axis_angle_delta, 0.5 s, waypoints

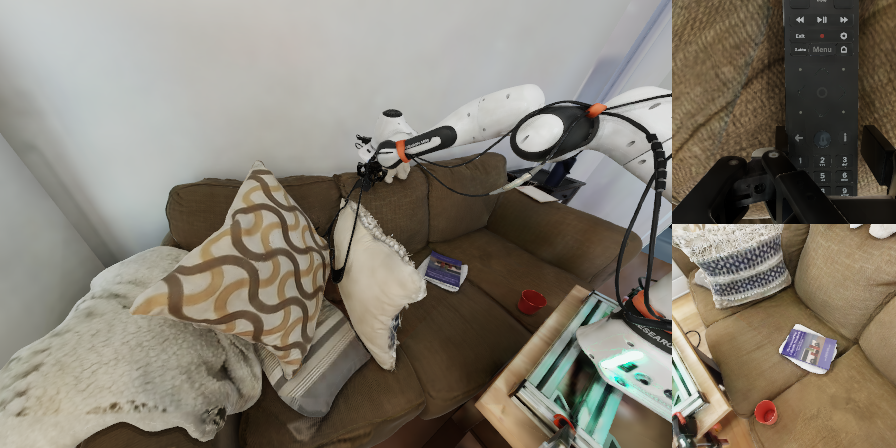R 877 23 386, 37 -14 -92, -67 -73 -16, 53. Camera 147 671 796, 69 -45 -57, -52 -85 5

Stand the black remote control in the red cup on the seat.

position: 0.4 0.4 -0.2; rotation: 0.94 0.35 0.01 1.4; gripper: 5.2
